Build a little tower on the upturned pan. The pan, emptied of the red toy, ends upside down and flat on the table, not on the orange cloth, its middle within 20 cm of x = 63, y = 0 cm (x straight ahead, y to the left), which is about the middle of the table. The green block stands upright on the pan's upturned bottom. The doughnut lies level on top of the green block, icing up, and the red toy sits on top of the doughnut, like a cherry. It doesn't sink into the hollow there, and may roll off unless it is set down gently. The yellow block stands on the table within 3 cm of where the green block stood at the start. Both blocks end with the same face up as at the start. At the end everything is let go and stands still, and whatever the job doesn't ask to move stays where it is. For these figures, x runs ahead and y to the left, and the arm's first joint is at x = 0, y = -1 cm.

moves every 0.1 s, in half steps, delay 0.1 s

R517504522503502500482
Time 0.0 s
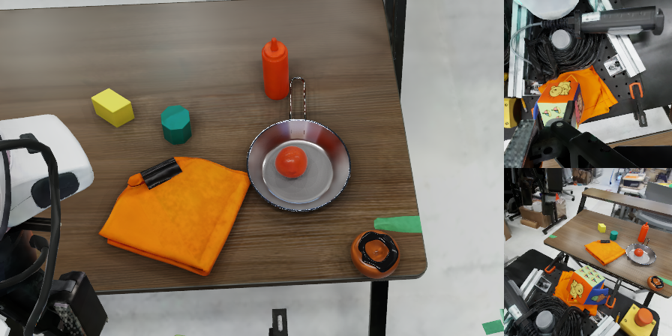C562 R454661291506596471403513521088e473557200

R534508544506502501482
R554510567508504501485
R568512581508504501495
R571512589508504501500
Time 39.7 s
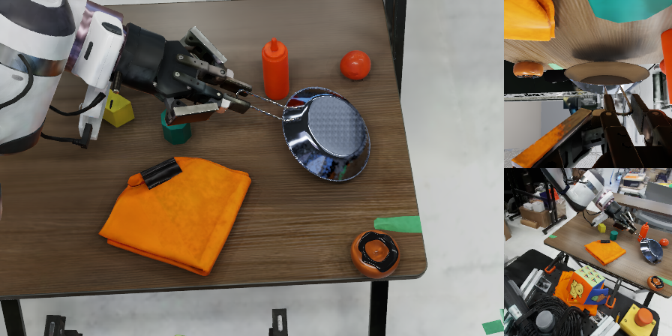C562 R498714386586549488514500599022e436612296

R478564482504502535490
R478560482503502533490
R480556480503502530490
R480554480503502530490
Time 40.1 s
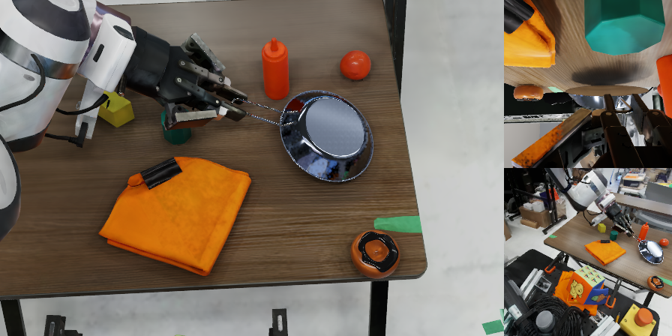C562 R497718386582556489514500599022e439611296

R481552479502504529490
R481550479502504529490
R481550479504504528490
R483544481504502525490
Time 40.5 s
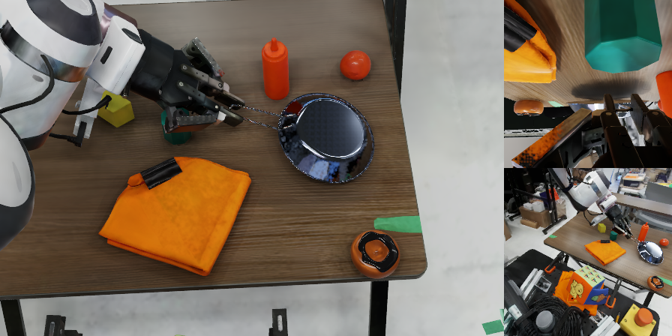C562 R496722387577563489514500599022e441609297

R484538479503502520490
R486532478501502517490
R486528478499502516490
R486528478501502514490
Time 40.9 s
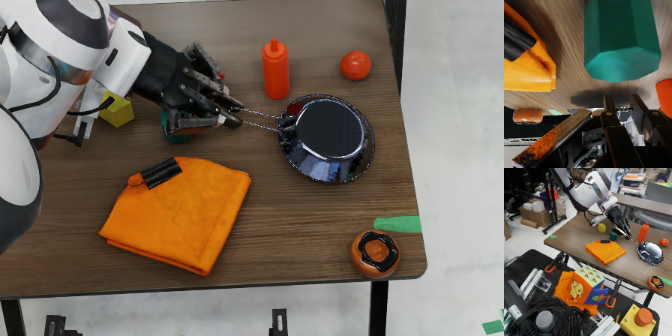C562 R495723387576564490514500599021e442608297

R486528478501504514490
R487524480501502512490
R492516483499502508490
R495508491
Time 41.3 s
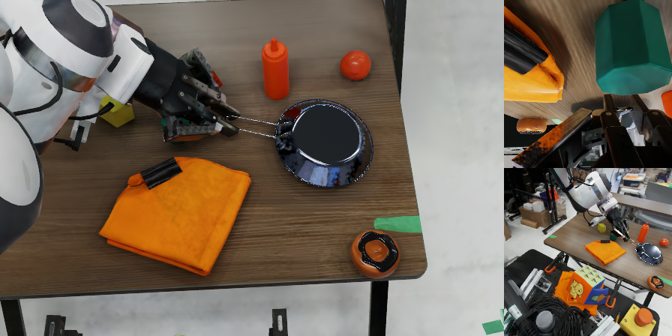C562 R494727384572568489515500599022e442608297

R499502496
hold
R502496503
R502498503
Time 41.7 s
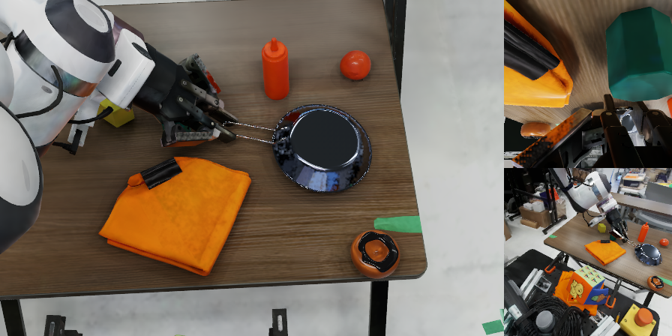C562 R493727383571569489515501599021e442607297

R502498503
R502498503
R502498503
R502498503
R502498503
R502498503
R502498503500500497537
R502498503500500497537
R502498503500500497536
R502498503500500497527
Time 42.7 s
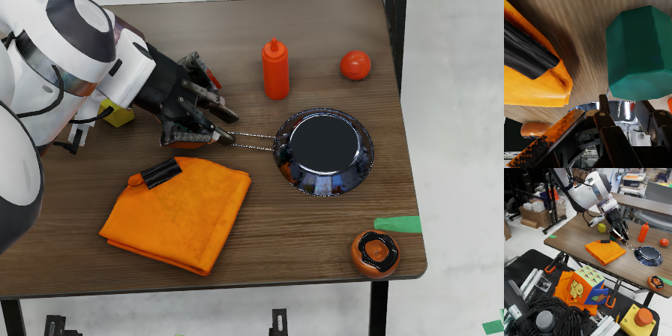C562 R493727383571569489515501599045e442607297

R502498503500500497518
R502498503500500497508
R502498503
hold
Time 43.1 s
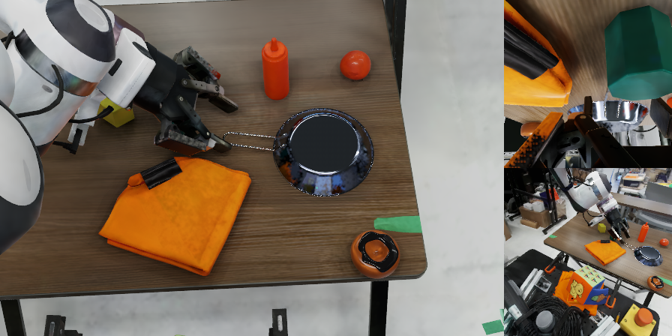C562 R493727384571569489515501599058e442607297

hold
hold
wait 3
R501478502
R501454502
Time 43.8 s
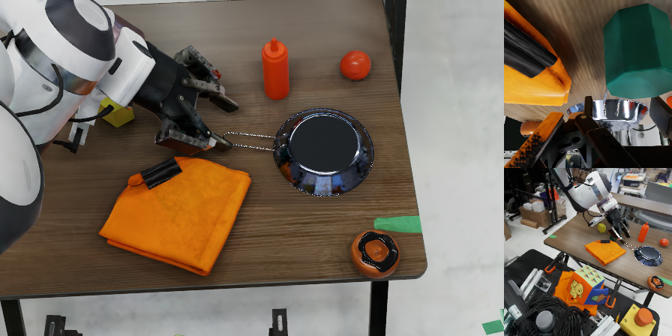C562 R494727384572569488515501599058e442606297

R491440502500488510500
R480432500497474520500
R471444492495464529500
R467458483495458536500
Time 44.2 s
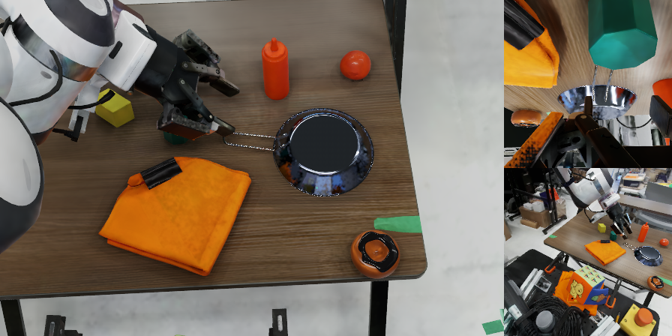C562 R494719388570571494507501600058e443602295

R463476475495456539500
R461488472493454540500
R459496473492454542500
R458496475492454542500
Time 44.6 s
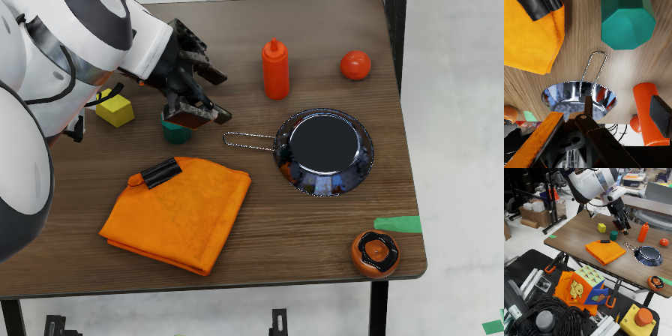C562 R490717388559581505485504599058e448591292

R457494477492452542500
R458490479491452540500
R458486479489452539500
R457486480488454540500
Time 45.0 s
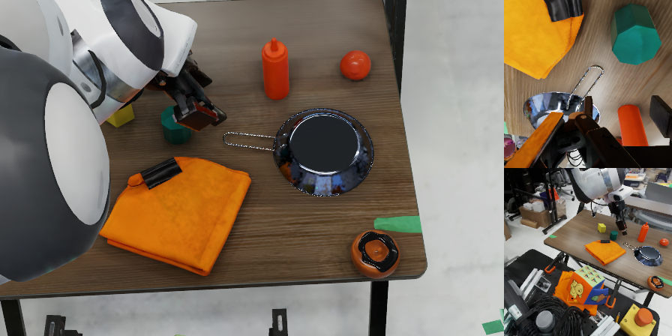C562 R487718389543589512463506593058e457585290

R455486481487454538500
R454486483487456538500
R455486484485456537500
R456486486484456535500
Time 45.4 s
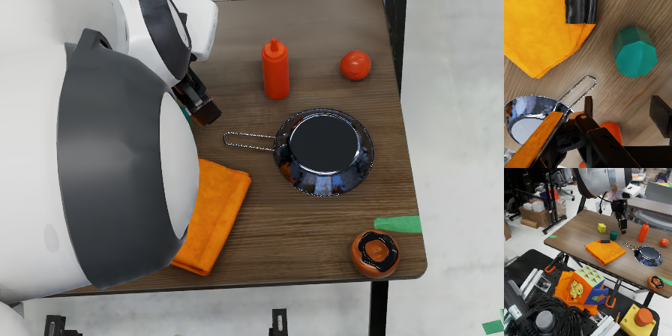C562 R482718388524597510440506580058e468582290

R466486486490468526500
R469486486488470524500
R467488487486470524500
R469488489486474521500
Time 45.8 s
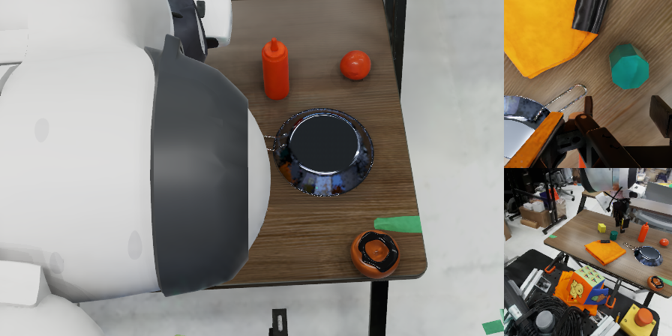C562 R479717388512599507427504568058e475581290

R471486492486472521500
R471488495484470522500
R472492494487474520500
R478496497492482516500
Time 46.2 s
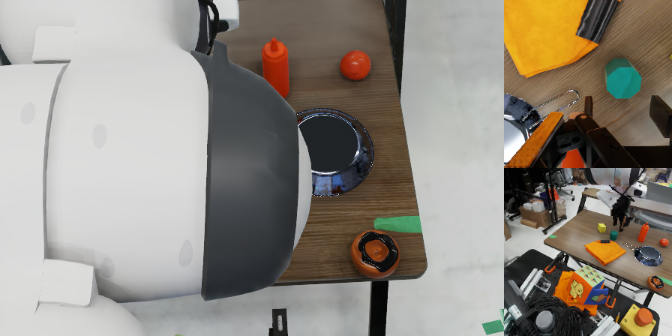C562 R477716387505600502419503558058e478581290

R483502498496490511500
R483504498496496508500
R484504495498498507500
R485502497498500507500
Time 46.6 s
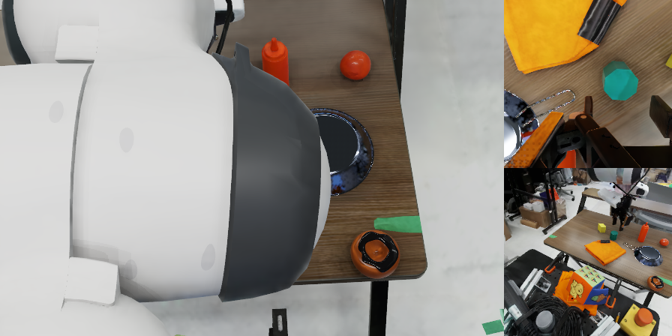C562 R476716387502600500416502555058e480581291

R489500496
R496500498
hold
hold
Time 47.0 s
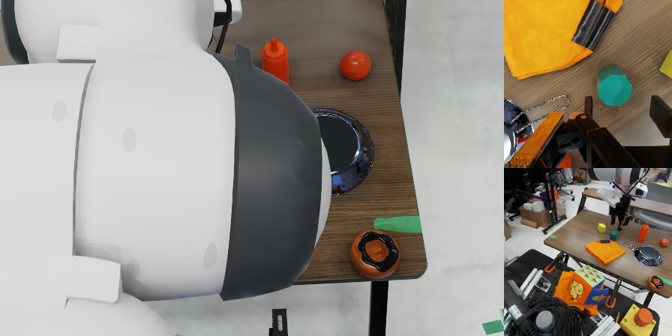C562 R475716387500600499416500555058e480582291

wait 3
R500508500
R500518500
R500536500
R501546502
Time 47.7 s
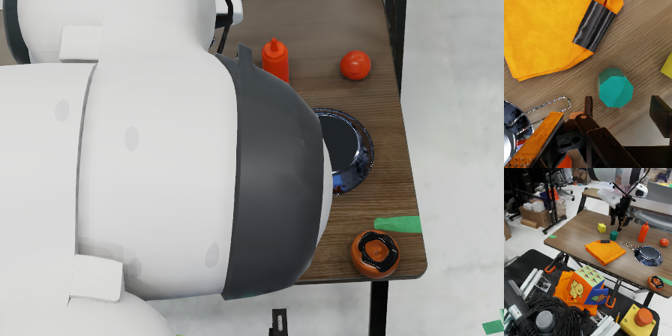C562 R475717386500600498416501555058e480583292

R501550504
R502538509
R503532513506500498500
R504526515506498498500
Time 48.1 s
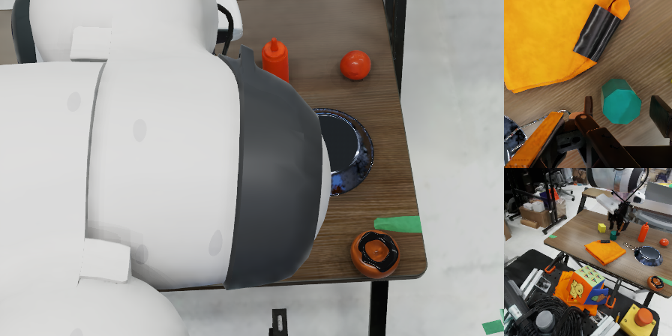C562 R474724385499600497416501555058e481586294

R504524515506498498500
R505524514508498497500
R504524512508500497500
R506524511508498497500
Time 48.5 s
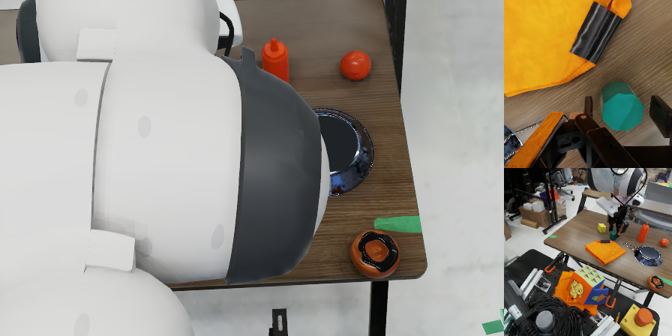C562 R474727385499600497416501555058e481588295

R506522511508498497500
R507516512508498497500
R507510512508498497500
R509504511508498497500
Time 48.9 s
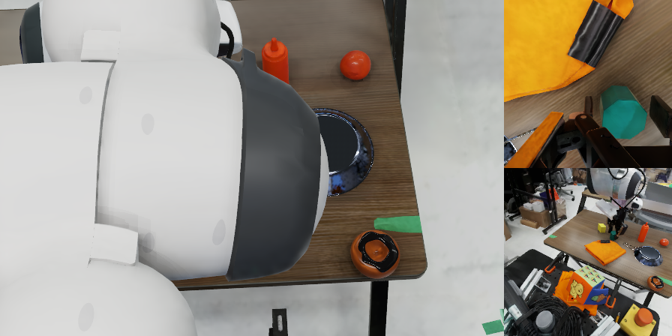C562 R474729385498600497416500555058e481589296

R509502511505500496500
R509502511505500496500
R509502511505500496500
R508504507505500496500
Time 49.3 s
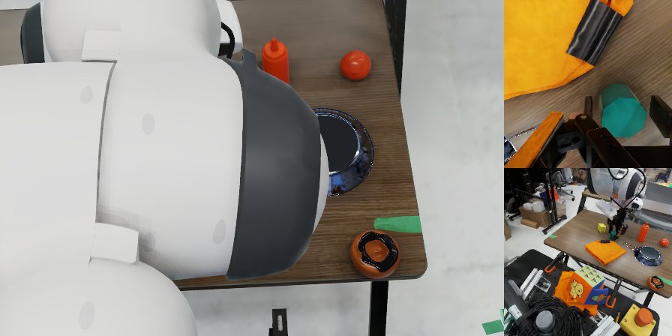C562 R474729386499600498416500555058e481589296

R504504505
hold
hold
hold
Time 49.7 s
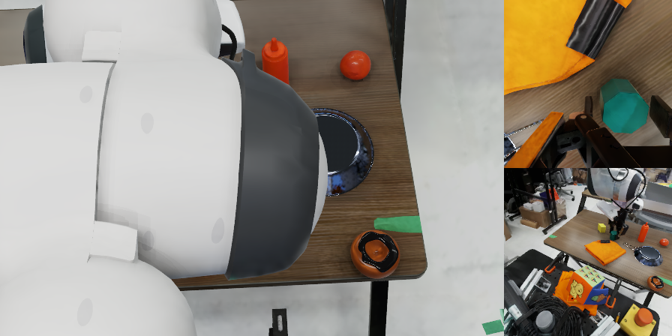C562 R475730387499600499416500554058e481589296

hold
hold
R503498498
hold
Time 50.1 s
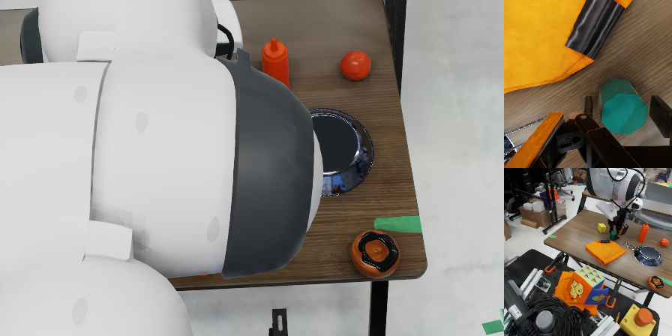C562 R475730387500600500416500554058e480589296

hold
hold
hold
R500498497500500500460
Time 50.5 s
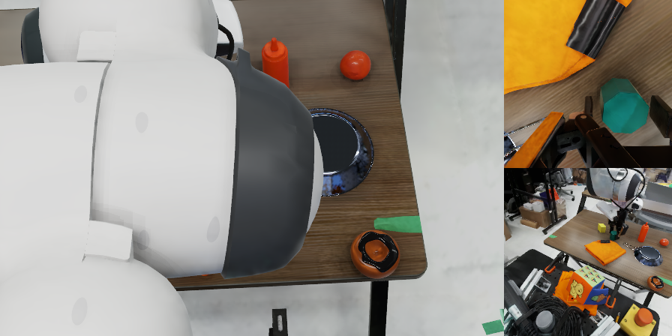C562 R475730387500600500416500555058e480589296

R500498497500500500460
R500498497500498500460
R500498497500498500460
R500498497500500500462
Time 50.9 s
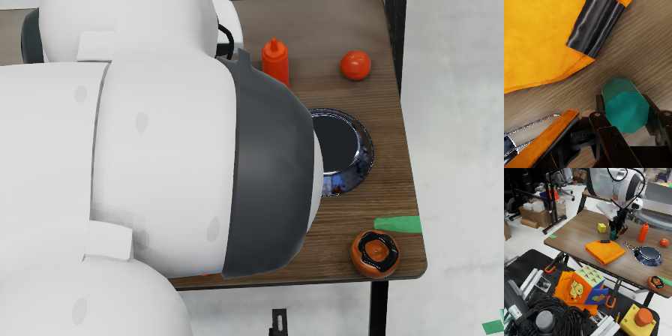C562 R475730387500600500416500555038e480589296

R499498496500500500462
R498498497500500500462
hold
hold
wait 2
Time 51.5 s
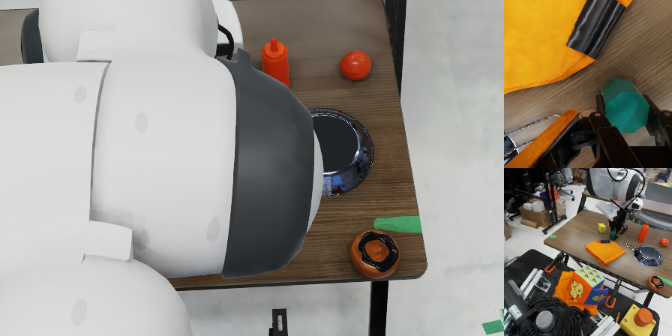C562 R475730387500600500416500555038e480589296

R499478498
R500458500
R528448496500496500490
R555444490498492501490
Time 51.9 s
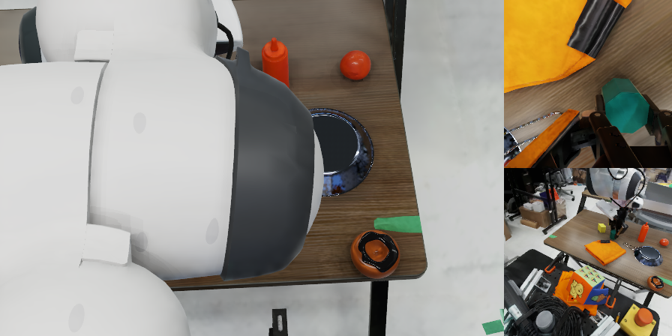C562 R475726387501600501416500554038e481587295

R569452482496488501490
R587464476496486501490
R592474475494484502490
R592480475494482502490
